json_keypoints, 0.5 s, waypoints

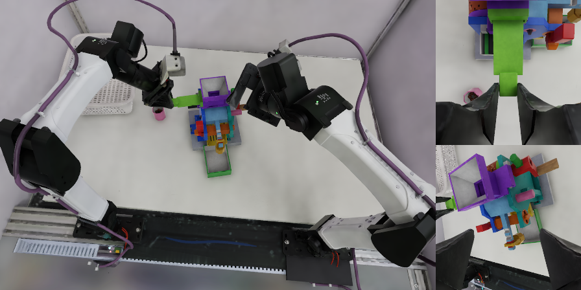R 289 -61 272, 68 33 -66, -6 -87 -49, 85. L 330 145 211, 16 -70 -70, -97 -23 1, 22. Camera -122 -14 829, 46 2 -89, 7 -100 1
{"right": {"points": [207.8, -100.9, 350.8, 291.9, -15.7, 297.6, 285.9, -107.1, 245.8]}, "left": {"points": [311.4, 228.8, 295.2, 310.2, 140.6, 211.2, 350.8, 150.2, 210.9]}}

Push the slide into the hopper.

{"right": {"points": [207.8, -100.9, 350.8, 291.8, -15.5, 297.7, 286.0, -107.1, 245.8]}, "left": {"points": [318.6, 215.5, 296.1, 327.3, 129.7, 212.1, 346.7, 134.2, 211.9]}}
